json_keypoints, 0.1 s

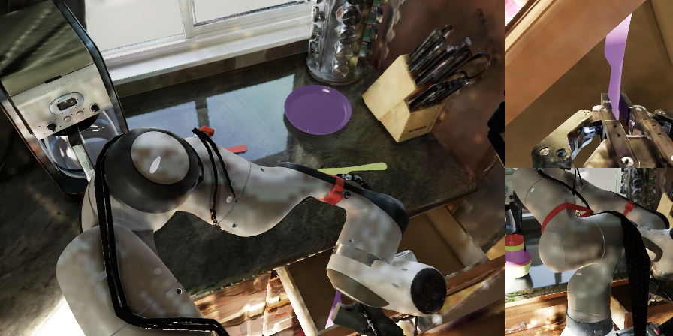R 252 -330 98, 43 1 -90, 57 77 29, 17. Camera -6 -8 1007, 56 -20 -80, -33 -94 0
{"arm": {"points": [199.5, -331.8, 205.6, 240.9, -344.5, 92.1, 262.3, -315.9, 102.9]}}

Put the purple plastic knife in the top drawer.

{"arm": {"points": [207.1, -339.4, 180.7, 259.1, -345.2, 72.3, 269.6, -329.3, 78.3]}}
